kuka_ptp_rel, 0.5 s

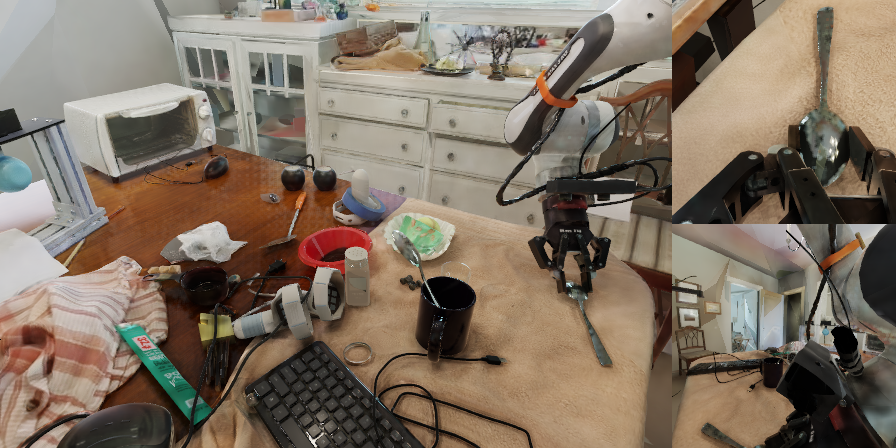R joints -17 34 -23 -118 27 101 3, 331 -183 32, -36 65 -67, 88 48 -1, 40. Camera 378 533 518, 46 -72 -51, -85 -53 -2

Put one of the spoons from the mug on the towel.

PTP_REL {A1 -0.01, A2 0.03, A3 0.02, A4 0.08, A5 0.01, A6 -0.06, A7 0.00}
GRIP(0.7)
